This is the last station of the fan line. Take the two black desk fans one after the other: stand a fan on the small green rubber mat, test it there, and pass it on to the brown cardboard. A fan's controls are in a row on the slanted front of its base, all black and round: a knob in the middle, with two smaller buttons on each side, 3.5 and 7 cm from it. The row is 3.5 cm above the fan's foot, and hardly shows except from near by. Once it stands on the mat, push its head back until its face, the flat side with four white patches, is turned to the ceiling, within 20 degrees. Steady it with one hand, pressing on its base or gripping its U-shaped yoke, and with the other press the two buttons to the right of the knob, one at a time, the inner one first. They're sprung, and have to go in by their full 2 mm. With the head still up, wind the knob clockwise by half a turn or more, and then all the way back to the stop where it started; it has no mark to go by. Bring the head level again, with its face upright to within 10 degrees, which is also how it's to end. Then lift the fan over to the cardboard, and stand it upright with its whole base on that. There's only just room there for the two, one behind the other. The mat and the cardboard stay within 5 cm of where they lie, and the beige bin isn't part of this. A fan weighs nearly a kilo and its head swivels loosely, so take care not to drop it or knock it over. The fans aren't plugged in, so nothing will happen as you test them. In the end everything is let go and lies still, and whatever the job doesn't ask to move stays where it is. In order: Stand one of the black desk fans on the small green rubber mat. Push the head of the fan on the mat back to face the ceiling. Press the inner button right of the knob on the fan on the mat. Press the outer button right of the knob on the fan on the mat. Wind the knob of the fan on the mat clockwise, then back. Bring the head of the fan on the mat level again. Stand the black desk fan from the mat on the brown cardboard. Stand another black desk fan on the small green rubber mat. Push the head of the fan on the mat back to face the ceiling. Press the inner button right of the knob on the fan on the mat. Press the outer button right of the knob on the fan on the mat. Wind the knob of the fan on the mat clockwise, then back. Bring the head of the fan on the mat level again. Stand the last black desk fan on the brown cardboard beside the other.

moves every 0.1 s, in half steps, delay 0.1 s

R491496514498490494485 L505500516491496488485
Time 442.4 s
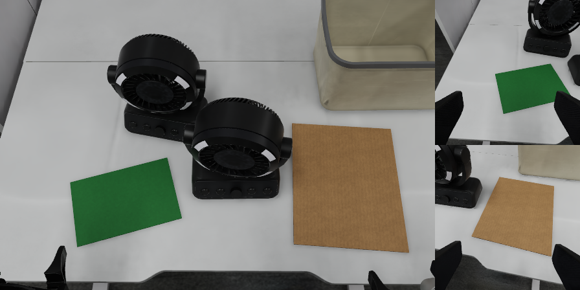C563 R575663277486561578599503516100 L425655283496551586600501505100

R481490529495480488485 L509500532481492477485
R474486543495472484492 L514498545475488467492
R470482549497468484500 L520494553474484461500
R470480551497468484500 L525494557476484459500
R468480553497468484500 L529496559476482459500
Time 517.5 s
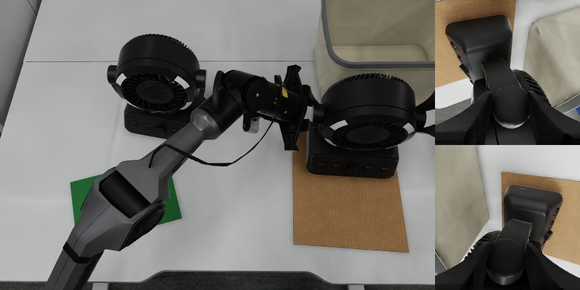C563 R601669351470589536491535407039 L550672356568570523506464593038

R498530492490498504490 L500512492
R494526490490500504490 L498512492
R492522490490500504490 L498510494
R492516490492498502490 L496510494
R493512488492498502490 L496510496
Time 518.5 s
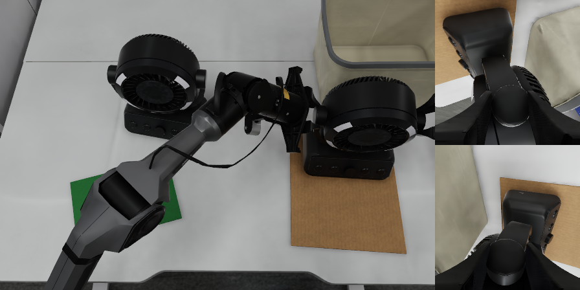C563 R602672351469589535489533406039 L551671355568570522505465594038

R496500494 L498506502
R496500494 L498506502
R496500494 L498506502
R496500496 L498504502
R496500496 L498504502
R496500496 L498504502
R496500496 L498504502
R496500496
R498500496
R498500496
R498500496
R498500496498498500540 L500502500500502500540
R498500496500498500540 L500502500500502500540
R502500502502498498538 L500500502500500498538
R517496513510498494517 L502482508504496494519
R519494515510498492500 L504472510504496492506
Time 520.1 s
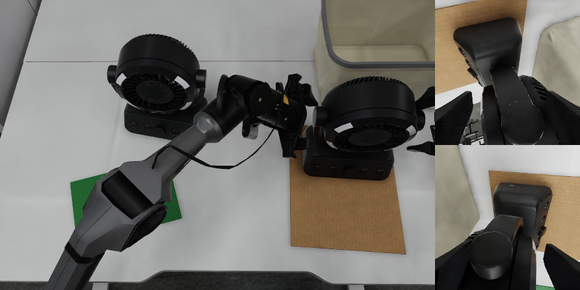C563 R599673348466589530488527404083 L550677353565573519510468594082

R517494513510498494500 L506468510504496492500
R513494513508500496500 L504470508504496492500
R512494509506502496500 L504474506504498494500
R518466507510506494500 L478468511502496496500
R524438503514508491500 L453466516502496500500
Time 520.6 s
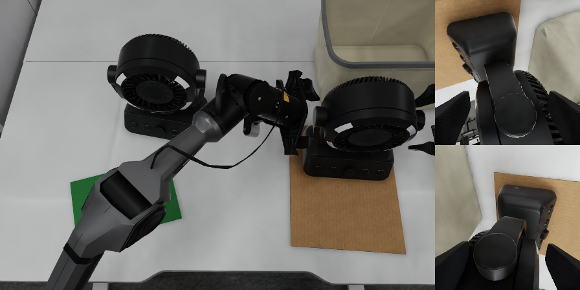C563 R600673350467589532490530405084 L550673354567571521508465594085

R528420501518508491500 L435464519500494502500
R514414503518508491500 L427468527502492504500
R500416504516506491500 L425472529500490506500
R488416507516506493500 L427476529500490506500
R476418507514504493500 L425480529500490508500
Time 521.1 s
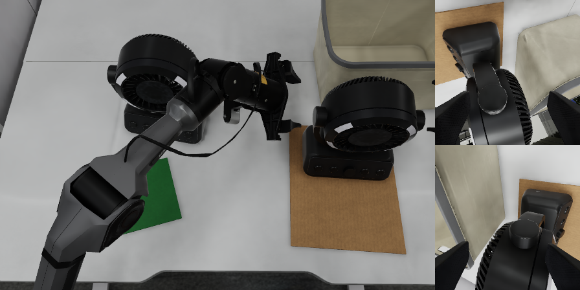C563 R604657352475585547488545412084 L539664359567570526501464593085

R466420510514504495500 L423484529498488510500
R462422512514502495500 L423486527499488512500
R449436514510500502500 L421488526499488512500
R439446519508498504500 L419488524499488512500
R431456519504498506500 L419488524499488512500
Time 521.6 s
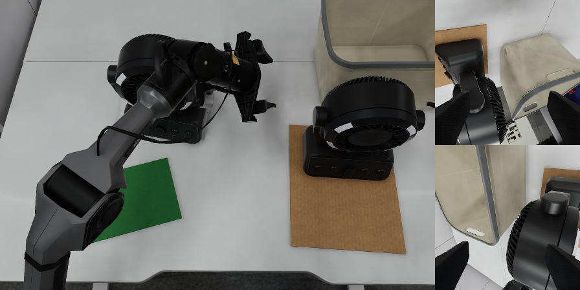C563 R597640356477579557488556418084 L525657367562571534494461592085

R423470519500496508500 L417490522499488514500
R419484522498494510500 L417490518499488514500
R417496522497494512500 L415492516499488514500
R417510522493492512500 L415492514499488514500
R415514524491492512500 L412492512499488516500
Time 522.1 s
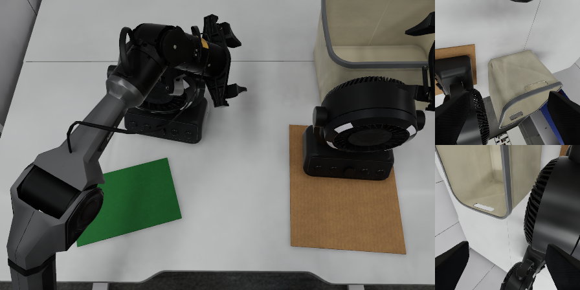C563 R582634360471576559488558419084 L511652371555573540489459590085

R413514524491492512500 L412494510499490516500
R411518520489494515500 L412494506499490516500
R411524518489492515500 L410494504499490516500
R411526516489492513500 L412496502499490518500
R411526516489492513500 L410496500499492518500
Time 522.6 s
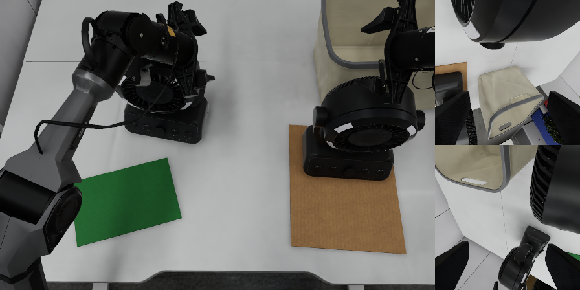C563 R565636364462576552489553416085 L494647375547575546483456588085

R411526516489494513500 L410496496499492518500
R413526516489494513500 L410496494499492518500
R411530518490494510500 L410500494497492518500
R411532518490494510500 L410502492497494520500
R413532516490494510500 L410506492495494520500
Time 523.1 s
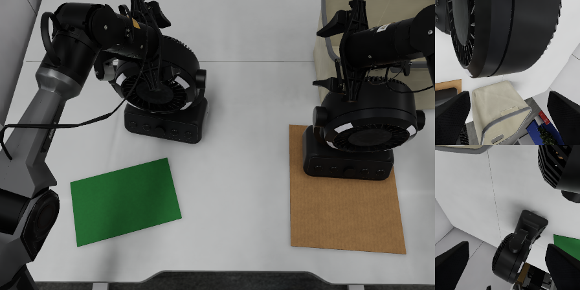C563 R545641367452576544492546411085 L476642376536578551480452586085

R413534516490496510500 L410514492493498520500
R415536516492496510500 L408520492493498520500
R415536518492496510500 L410526492493500520500
R415538518492496510500 L414538494491504520500
R415540518492496508500 L416546498489508519500
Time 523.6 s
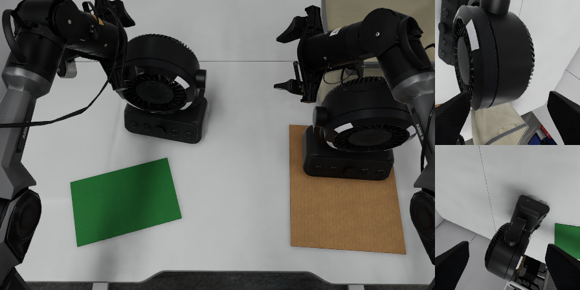C563 R530647370446575538494542409085 L460642376527581552482451585085

R417542516492498508500 L420552500487512519500
R419546518494498508500 L428564503485516515500
R421548518494498510500 L440578507482518511500
R427546517496498508500 L450584508482518509500
R447534512496500506500 L466570504484514507500
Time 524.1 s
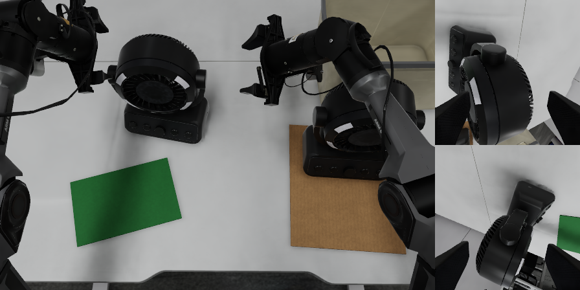C563 R512657373441573534495538408085 L444649378522585548494453588085

R454530510496502506500 L476564501486514503500
R460526510498502506500 L482560501486514501500
R462526510 L484560501488514501500
R466524508 L486558501488512501500
R470522505 L488550499488510501500
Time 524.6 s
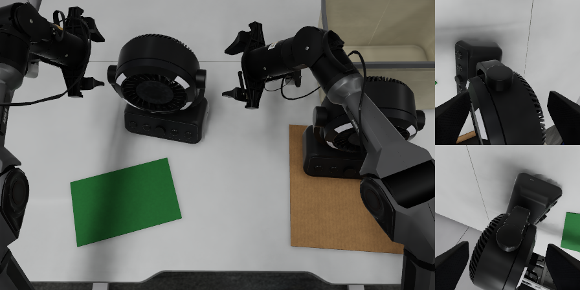C563 R504662375439572533494538408085 L439657379525587542501456590085

R476518503496500504500 L490544498490508500500
R478516503 L492540498490508500500
R480514503 L492538498490506500500
R480514505 L492538498490506500500
R480514503 L492534498492506500500
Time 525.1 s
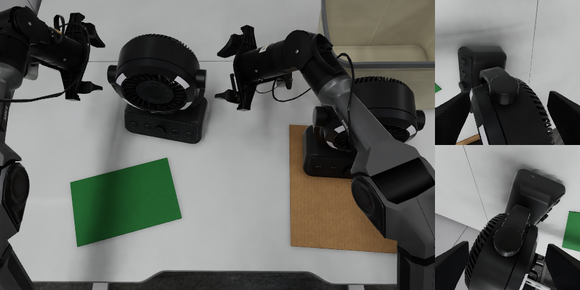C563 R501665376438571532494537407085 L437662380526588540505458590085

R484512501 L494526496492506500500
R490508500 L496522496494504500500
R494506500 L498520496494504500500
R494504500 L500520496494502500500
R494506500 L500520494494502500500
